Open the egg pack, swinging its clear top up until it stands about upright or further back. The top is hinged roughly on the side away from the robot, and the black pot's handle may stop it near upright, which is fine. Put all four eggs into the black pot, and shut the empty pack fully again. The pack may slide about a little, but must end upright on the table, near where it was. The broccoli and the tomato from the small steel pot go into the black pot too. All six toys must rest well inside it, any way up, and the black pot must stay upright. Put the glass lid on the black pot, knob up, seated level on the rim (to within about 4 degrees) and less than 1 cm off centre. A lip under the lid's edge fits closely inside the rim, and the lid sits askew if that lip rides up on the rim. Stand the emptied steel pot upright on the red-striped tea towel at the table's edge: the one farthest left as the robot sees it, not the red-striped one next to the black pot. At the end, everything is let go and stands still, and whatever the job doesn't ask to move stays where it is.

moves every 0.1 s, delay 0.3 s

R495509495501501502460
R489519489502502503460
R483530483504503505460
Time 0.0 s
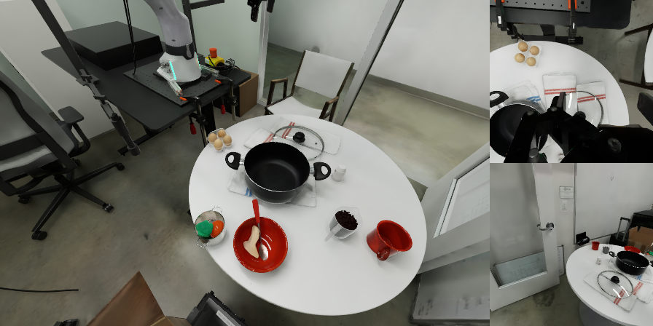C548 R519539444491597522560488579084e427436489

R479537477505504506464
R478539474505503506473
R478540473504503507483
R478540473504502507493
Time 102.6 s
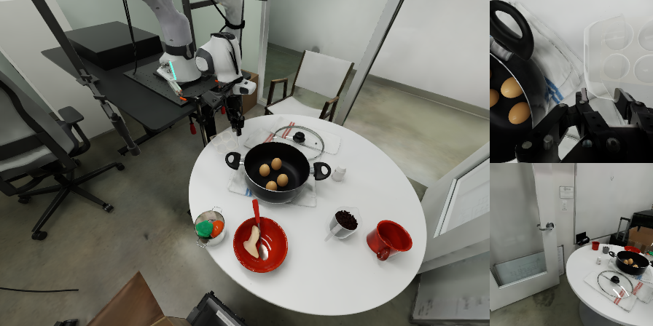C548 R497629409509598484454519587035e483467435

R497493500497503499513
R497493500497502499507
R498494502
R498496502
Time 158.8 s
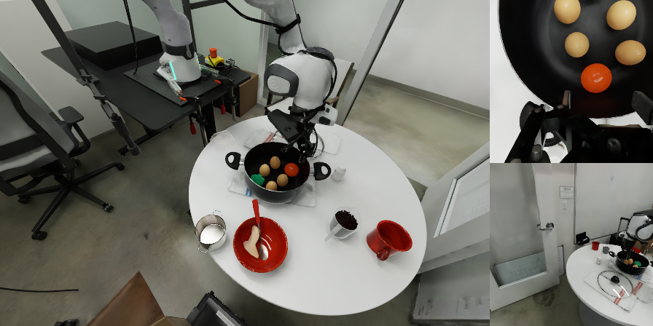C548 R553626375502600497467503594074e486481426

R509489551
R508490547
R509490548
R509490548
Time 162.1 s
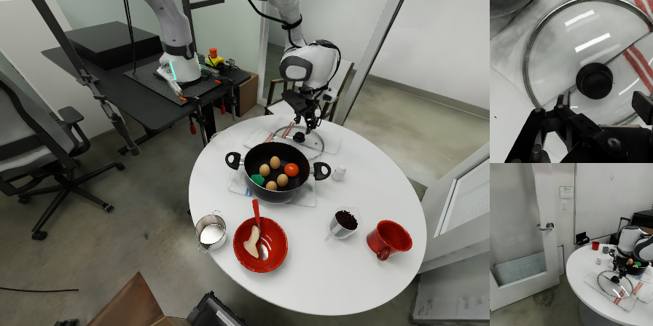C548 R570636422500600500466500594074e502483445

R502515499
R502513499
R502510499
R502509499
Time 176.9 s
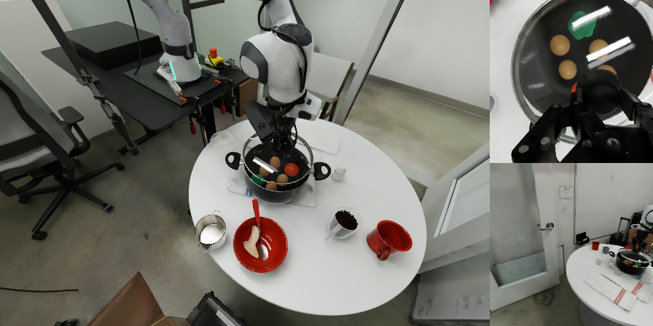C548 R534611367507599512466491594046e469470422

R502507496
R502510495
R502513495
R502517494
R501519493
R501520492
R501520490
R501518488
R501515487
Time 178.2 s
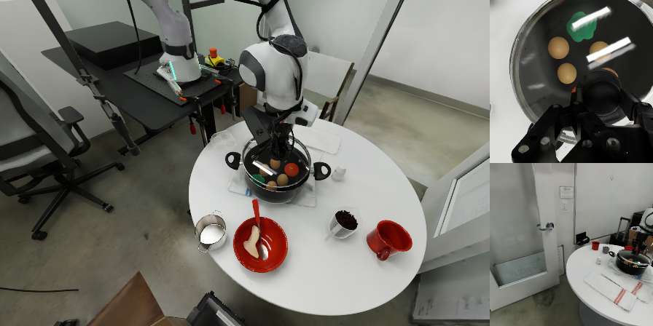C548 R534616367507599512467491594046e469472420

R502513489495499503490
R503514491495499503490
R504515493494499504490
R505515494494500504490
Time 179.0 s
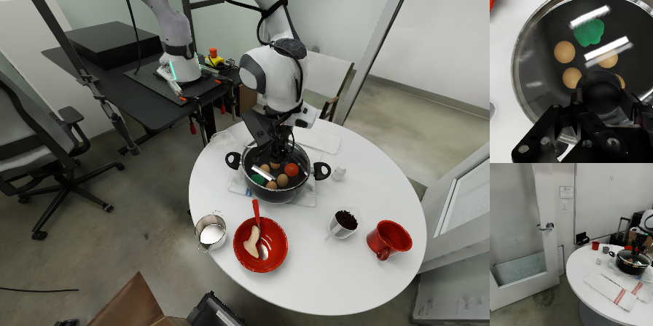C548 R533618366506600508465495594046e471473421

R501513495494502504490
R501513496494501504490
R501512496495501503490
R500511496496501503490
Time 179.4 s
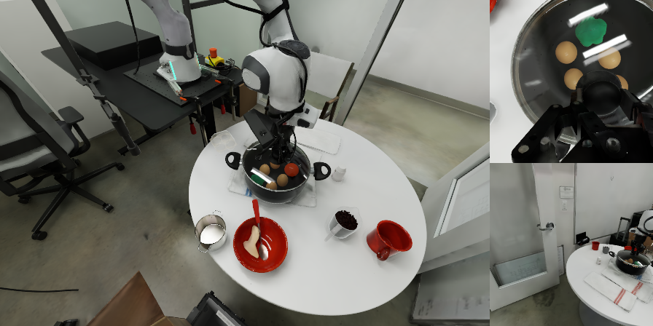C548 R534620366503600505465497594046e474474422

R499510495496502502490
R499509495496502502490
R499508495497501502490
R499508495497501502490
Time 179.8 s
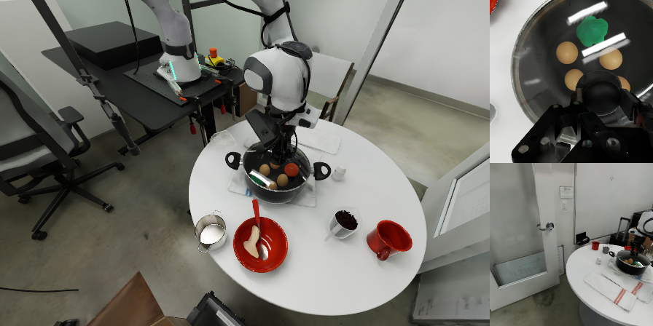C548 R535621366502600503465498594046e476475423

R499507495497501502490
R498507495
R498506495
R499504496
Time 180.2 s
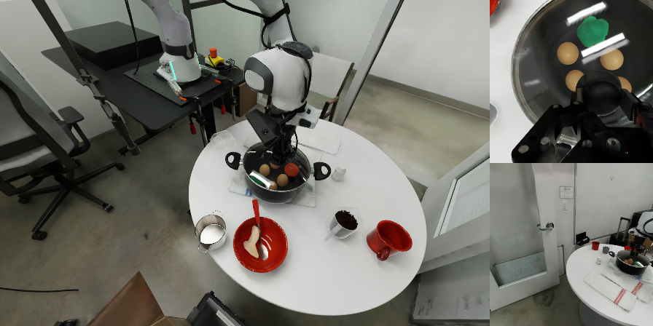C548 R535621366501600501466500594046e477475423

R500502496
R500502496
R500502496500500500526
R499502496500500500526
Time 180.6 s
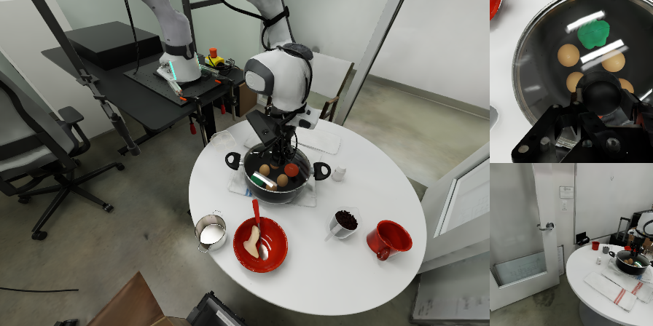C548 R535622366500600499466501594046e478475423

R499502496500500500526
R500503499501500500520
R503503503501500500511
R503504505
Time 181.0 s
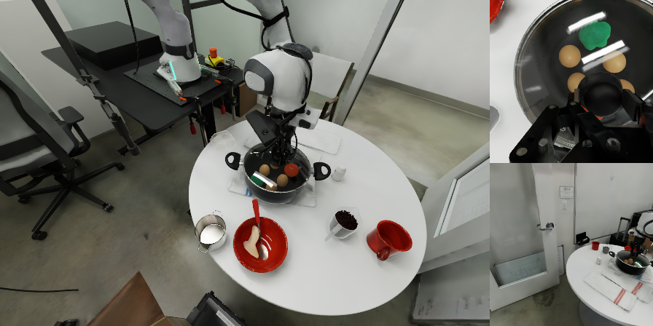C548 R534622365500600499466501594056e478475423

R503502505
R503501504
R503500503
R501499502
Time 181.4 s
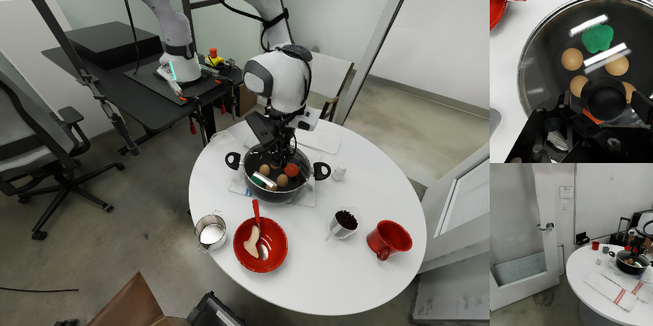C548 R534623364500600498466501594072e478476423

hold
hold
hold
R499486501
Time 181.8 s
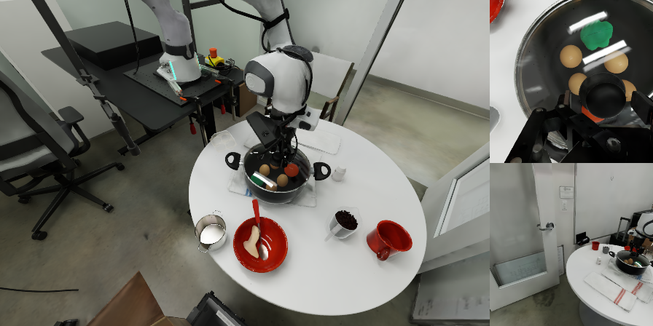C548 R535623365500600499466501594072e478476423

R499473501
R498461501
R497452502
R491455501502500500460
R485463502502500500460
R474477497502498500460
R466489493502497500471
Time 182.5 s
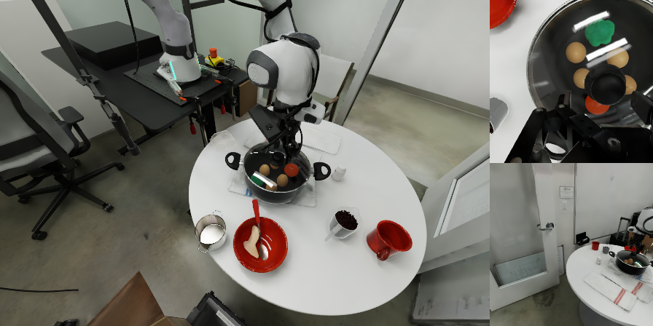C548 R537615363500600498466502594071e476472425

R459498488502495500480
R456502484502494500490
R456503482502493500500
R458505480502493499500
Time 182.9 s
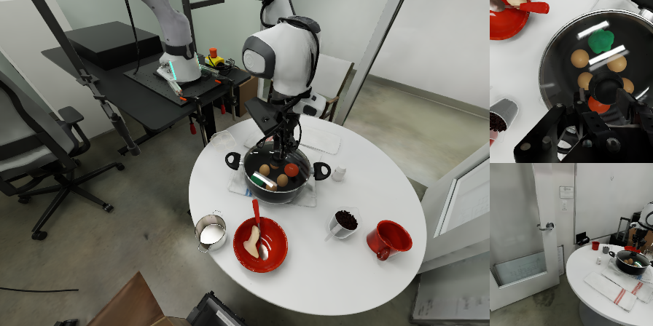C548 R532609359500600498466502594035e473468425

R459507479502492499500
R462509479502492499500
R463509477501492499500
R465510474501492499500
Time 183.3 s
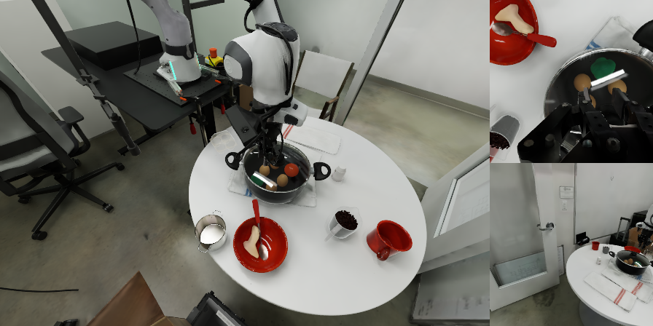C548 R519610351499600498463501593030e467469422

R466510473500492498500
R466510471500491498500
R465511470500490499500
R466510470500490499500
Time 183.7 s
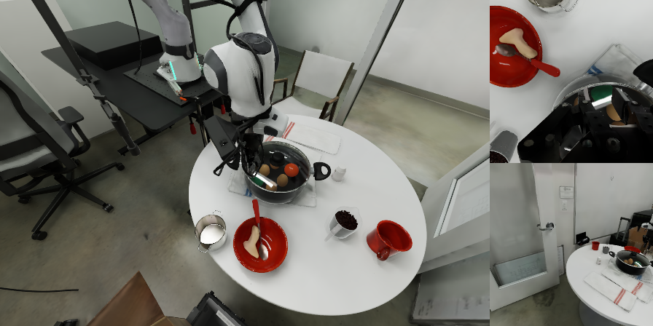C548 R506613344499600499459500591030e462470418

R466511470501490499500
R466511471501490499500
R466511471501490499500
R465512471501490499500
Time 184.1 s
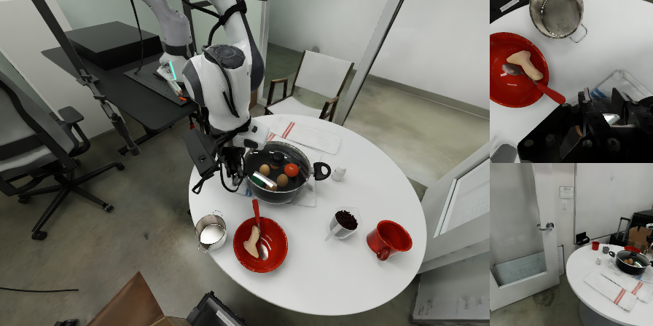C548 R495615336499600499453501588030e456473414

R465512471501489499500
R466513471501489499500
R469517473501489499500
R474520476501490499500
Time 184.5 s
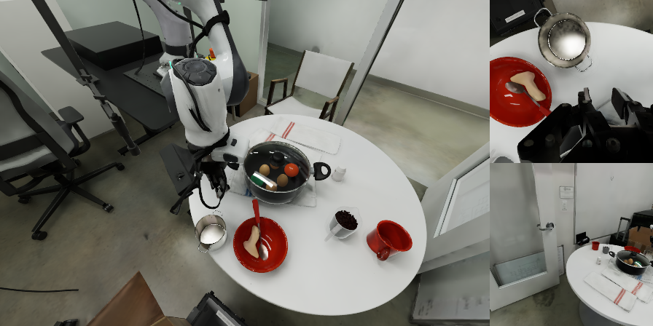C548 R484618327499600499447501585030e451478410

R483518483502491499500
R491520489502492499500
R497520493501493499500
R499520495501493499500
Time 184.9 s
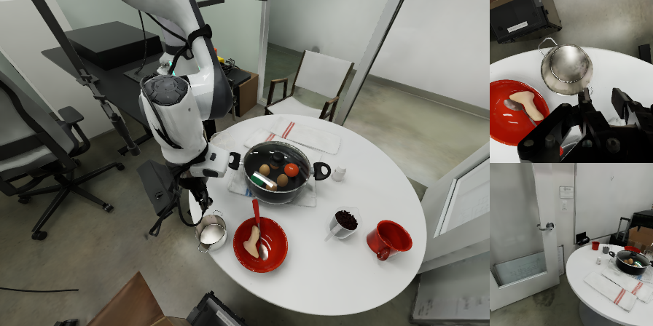C548 R474622320499600499441501581030e446483407

R500517496501494499500
R499514496500495499500
R499512496500495499500
R499511497500495499500
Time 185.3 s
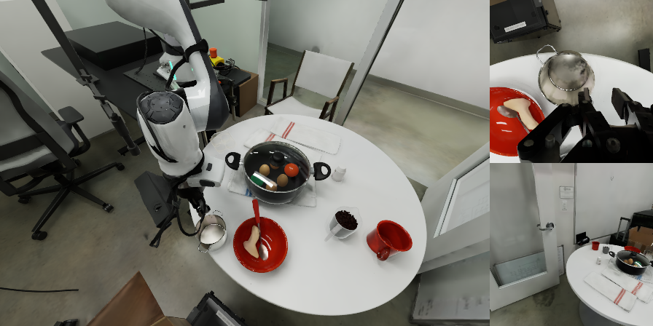C548 R472627318499600500438500579030e445488405

R500511497500495499500
R500512497500495499500
R500511497500495499500
R500508497499495499500
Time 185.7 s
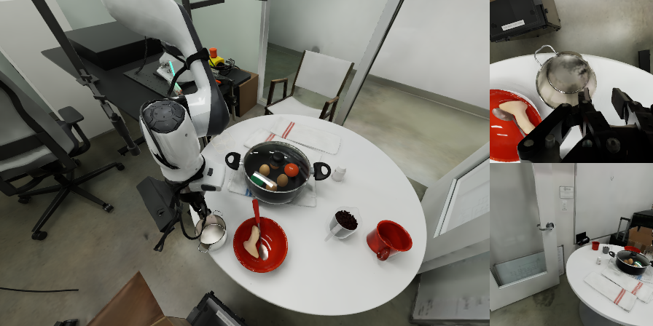C548 R472631318499600500437499578030e445492403

R500505497499496499500
R500502497499496498500
R500501496499496498500
R500501497499497498500
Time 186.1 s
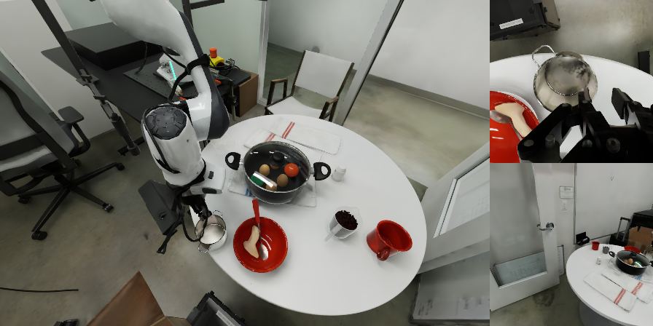C548 R472633318499600501436499577030e445494403

R500502497
R500502498
hold
hold
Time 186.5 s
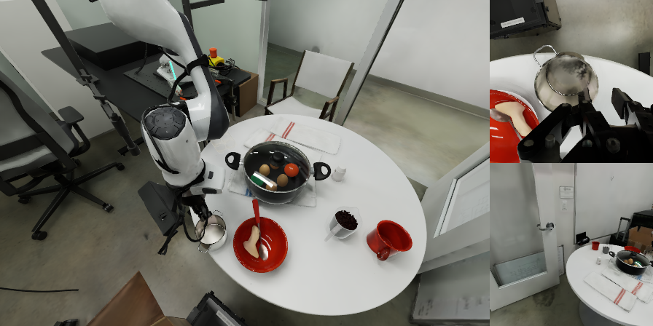C548 R472633318500600500434500575030e445494403

hold
hold
hold
hold
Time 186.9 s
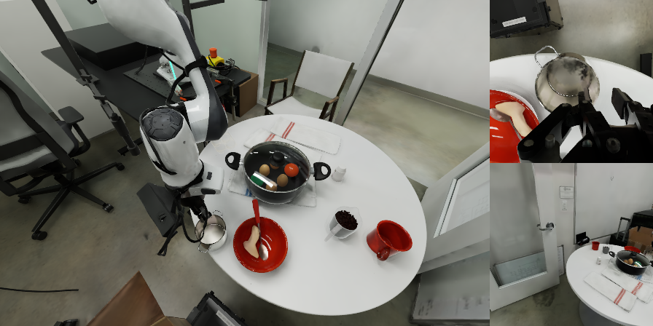C548 R472634317501600500434501575030e444494402

hold
R503500502500508500500
R506500503500515500500
R508500505500522501500
R510500506500525501500
R507500505500519502500
R506500506500519503500
R504499506500522503500
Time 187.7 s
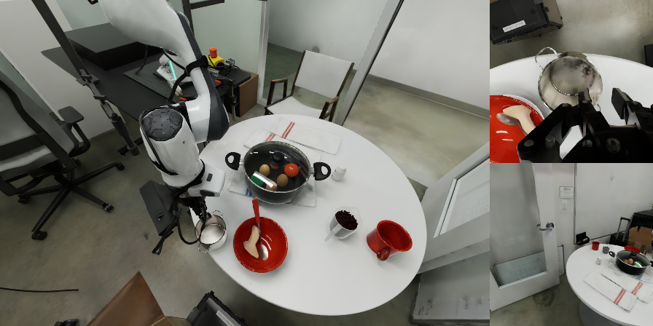C548 R473634317503600500444502583030e445494403

R502499505500518503500
R503498506500520502500
R503497506500522502500
R501497506500518503500
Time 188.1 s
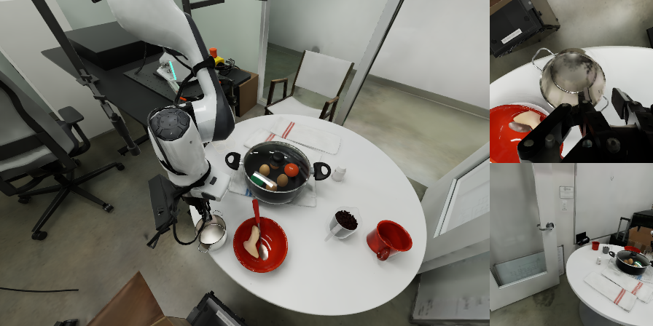C548 R476634318503600500459501591030e448495403

R499497506500511503500
R498497505500507503500
R497496505499505503500
R496496504499504503500
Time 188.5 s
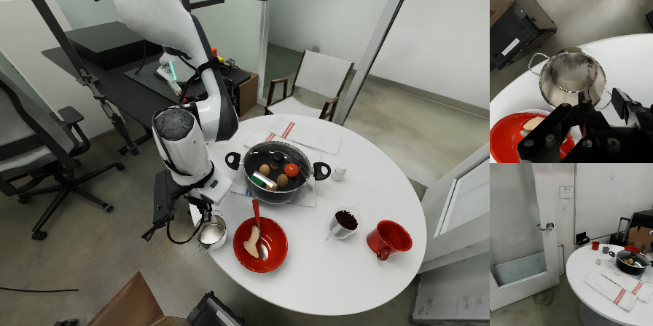C548 R478635319503600500475500597030e450495403

R496496505500503502500
R498496506500502502500
R498495505
R499495504
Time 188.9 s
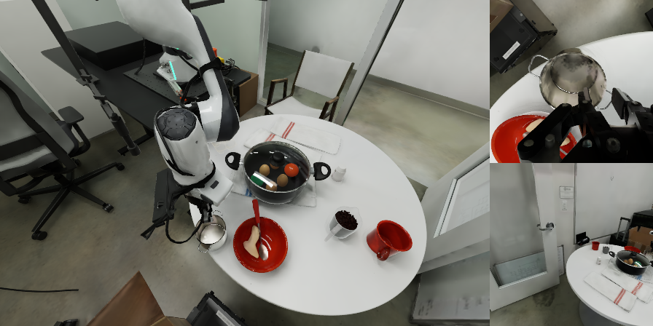C548 R478635318502600500478501598030e451495403

R499495503
R499497502
hold
hold
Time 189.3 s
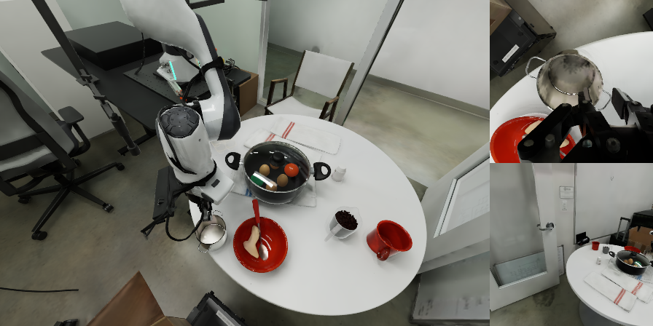C548 R478634319500600500480500598030e452494404

hold
R501502499
R501501499
R501501498
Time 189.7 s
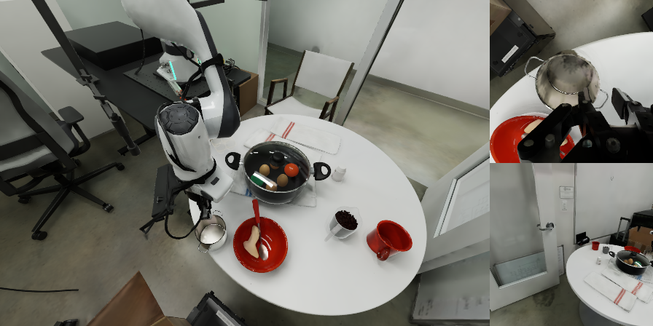C548 R477633320500600500480500598030e452492404

R501501498
R501501499
R501501499
R501501499
R501501499
R501501499
R501501499
R501501499
R501501499
R504501493500492500500
R508501488500483500500
R511502483500476500500
R511503480501473500500
R510504479502471501500
R508505478502471501500
R508505477501471501500
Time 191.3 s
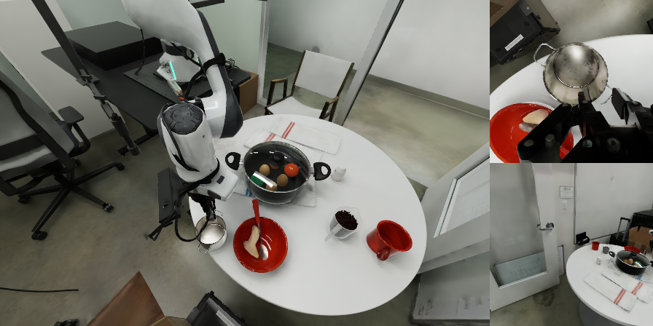C548 R481633318501600498465502594030e452494404

R508506477501471501500
R505506483501479501500
R504506484502480501500
R503506486502481501500
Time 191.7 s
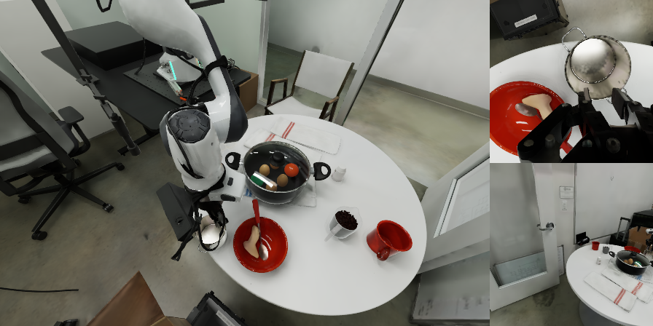C548 R484632313501600499440502580030e451498402

R503505486502482501500
R501504488501486501500
R500504489501488501500
R500504490501487501500
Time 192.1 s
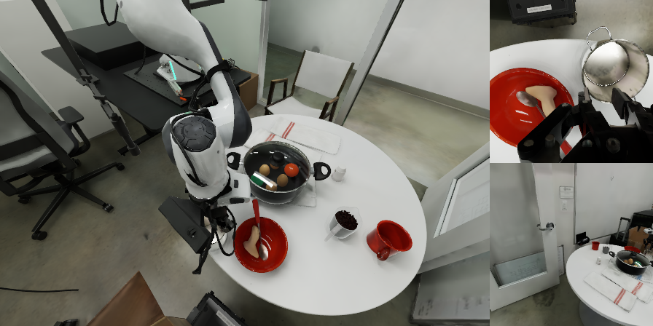C548 R487633309501600499426502567030e451503401

R501504490502486502500
R501504490502486502500
R500504491501489501500
R499505494501492501500
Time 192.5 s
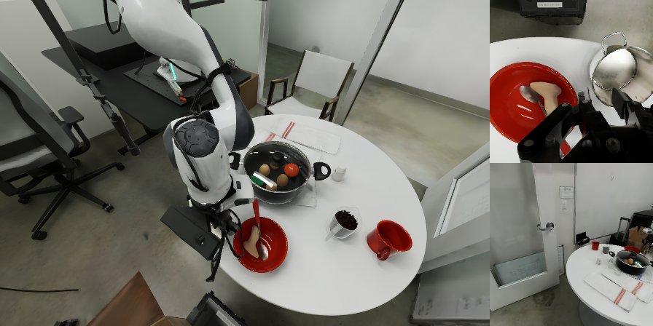C548 R489633306502600499418502557030e451507401

R497505497501495501500
R496504498502497502500
R495503499502497502500
R495502499502498502500
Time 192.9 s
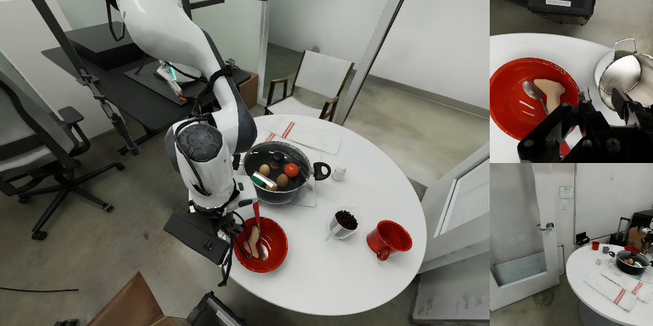C548 R490633304502600499413502550030e452510401

R497502499
R498502499
R499502499
hold
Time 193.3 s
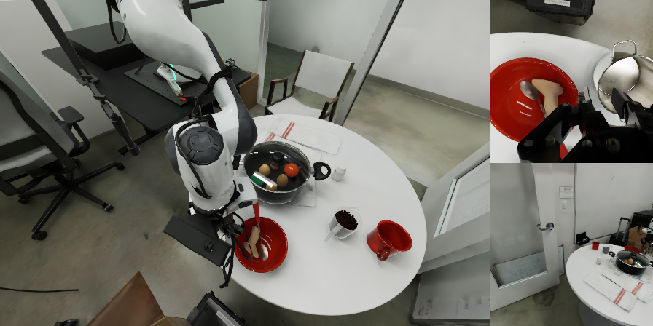C548 R489633304501600500412501548030e452511401

hold
hold
hold
hold
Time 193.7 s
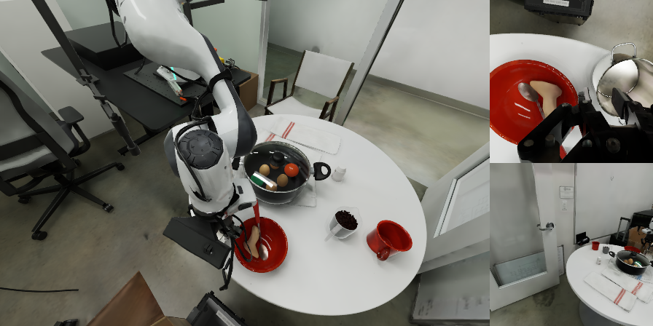C548 R489634303500600500412500548030e452512401

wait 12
R501508502
R501514502
R502518503
R502521501
R502520498
R503518495
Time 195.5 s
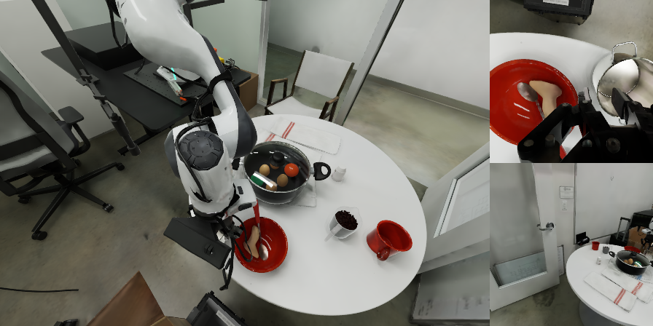C548 R489635304500600501412500548030e452513401

R503516493
R503514492
R504513492
R503513492497499500500
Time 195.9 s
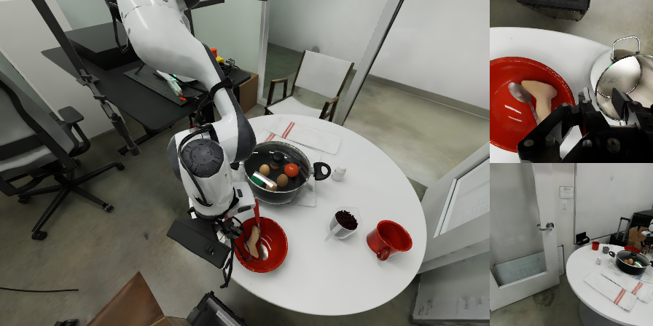C548 R488640306500600503412499548030e452516400

R503512493497499500500
R503510493
R503508492497499500500
R503506492497499500500
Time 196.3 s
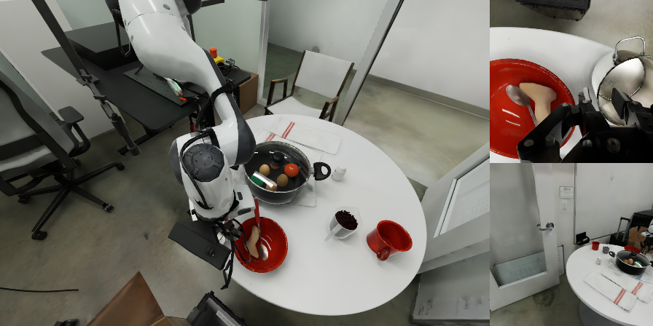C548 R489642306500600503412499548030e452518401

R503505492497499500500
R503505492497499500470
R503505493497499500470
R503505494497500500472
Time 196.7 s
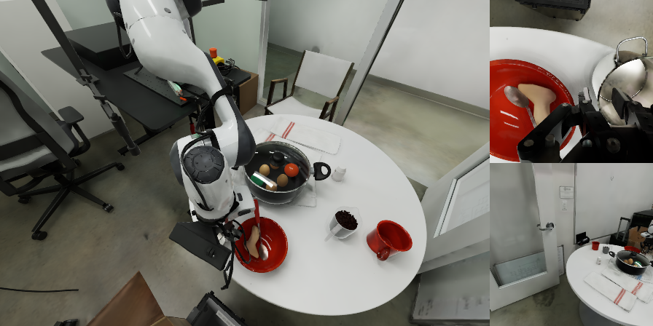C548 R489643306500600503412499548030e452520401

R502504495498500500483
R500503497499500500493
R499503499
R499502500
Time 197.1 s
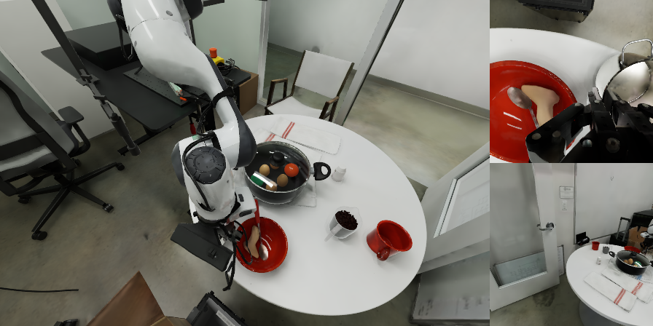C548 R489644305501600501412500547006e453521401

R498503501
R498503501
R499502501
R499502501
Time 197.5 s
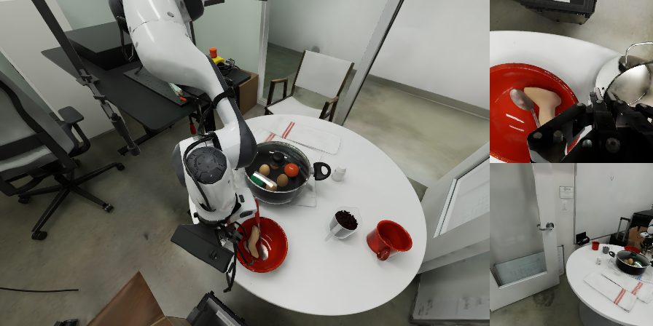C548 R490644304501600500412501547004e453522401

R499503501
R499502501
R499503501
R499503502
R499502502
R499502502
R499502502
R499502502
R499502502
R497491498
R496479493
R497465493
R499453495
R503439505
R506428515503500500496
R509422526504500500496
R510420535505501500496
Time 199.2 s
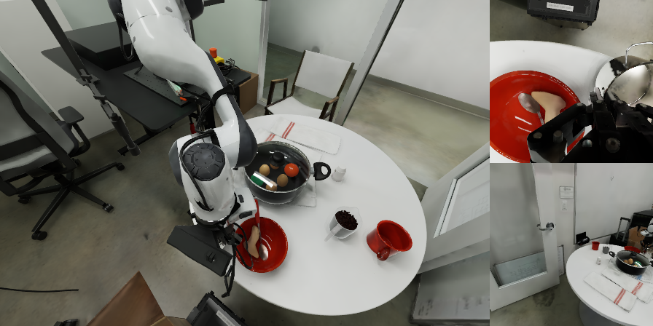C548 R490639300501600497412502547004e453519401

R505439536506502500496
R503444539506503501496
R503447540506503501496
R507449545506503500496
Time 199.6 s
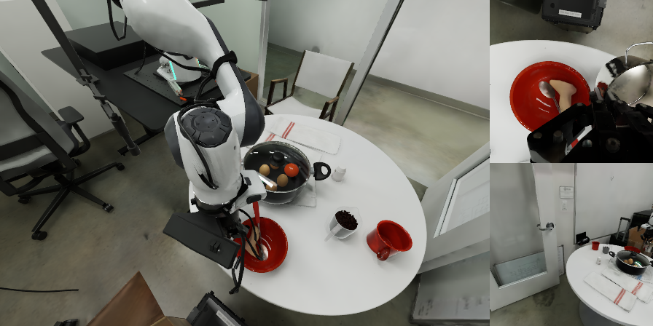C548 R494621299501600495411503545004e453506401

R511448549505503500496
R514454555505503500496
R515461560505503501496
R517471564504503501496
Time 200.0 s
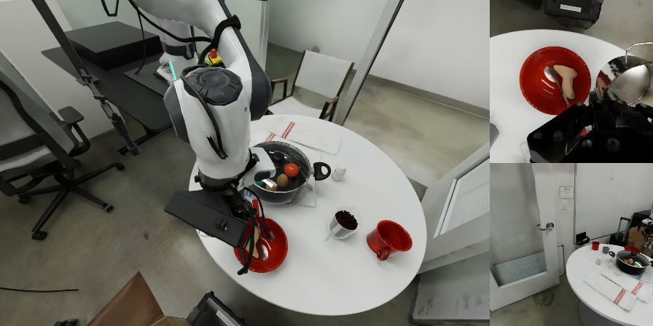C548 R497610304501600496411502545004e453494404

R518478565503503501496
R518483563502503501496
R518484563501503501496
R517484562
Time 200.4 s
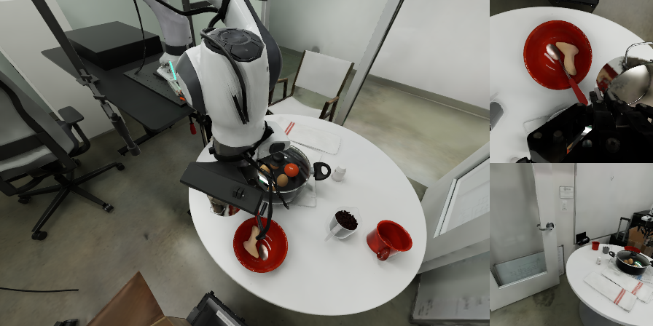C548 R504603315501600499411501545004e453483408

R516483560
R516483560
R516483559
R515483558
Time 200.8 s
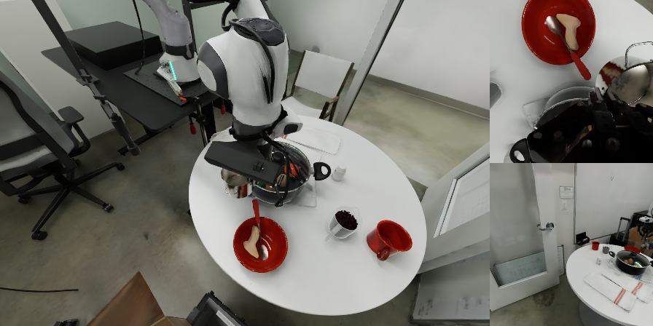C548 R512603328501600500411501546004e456476412

R515483558
R515483558
R514483557
R514484557
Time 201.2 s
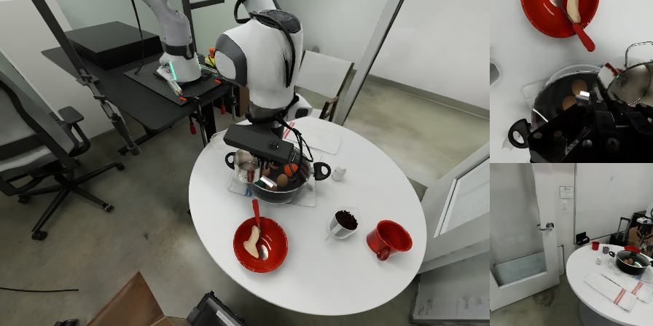C548 R520603341502600501411501546004e459471417

R514484555
R513485552
R506485541
R504485536
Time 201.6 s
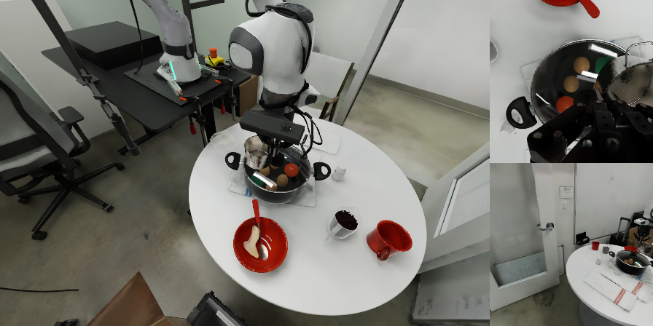C548 R527603354502600501411501546004e462467421

R502486531
R501486529
R501486527
R500486525
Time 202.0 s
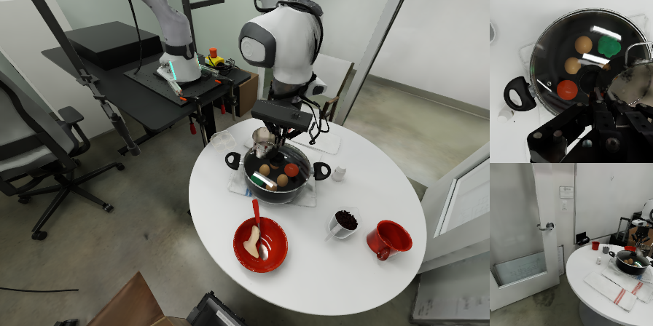C548 R533603364502600501411501546004e465465424

R498486523
R497486521
R496487520
R496487520
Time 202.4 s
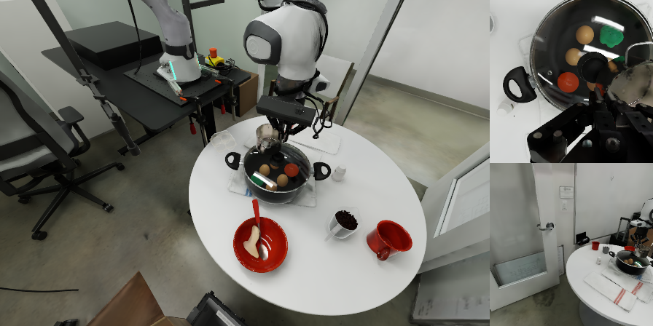C548 R536603368502600502411501546004e466464425

R496486520
R495486518
R493486515
R492486513
